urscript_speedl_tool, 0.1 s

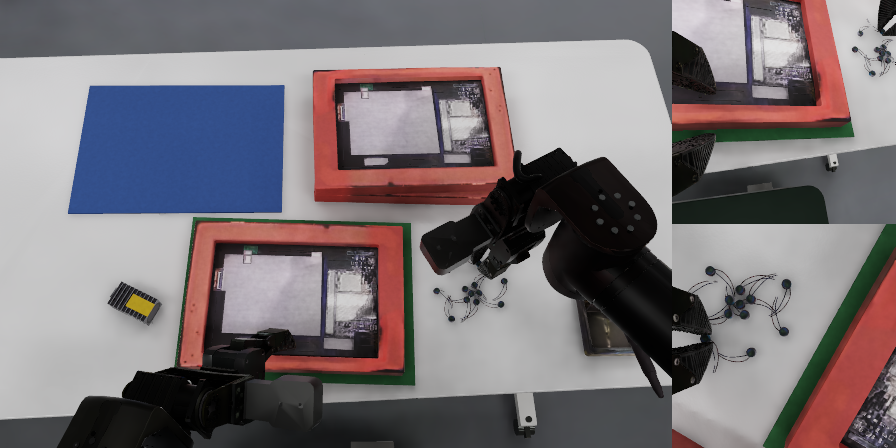R 229 845 299, 0 100 0, -48 -1 88, 8. L -50 828 146, 39 87 31, -2 34 -94, 38. Camera 859, 2 92 39, 100 -2 0

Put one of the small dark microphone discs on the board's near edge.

speedl(in_tool([0.000, 0.000, 0.000, 0.00, 0.00, 0.00]), a=5) # right
rq_move(255) # right
speedl(in_tool([0.003, -0.012, 0.000, 0.03, 0.01, -0.01]), a=5) # left
rq_move(146) # left
